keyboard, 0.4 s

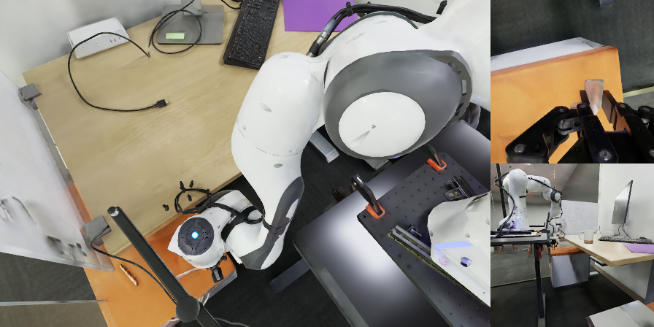R -86 839 97, 1 100 0, 39 -1 -92, 22. Camera 676, 1 89 45, 100 -1 0

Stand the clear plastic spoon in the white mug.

> d8 r14 w14 i2 q1 l1 x22
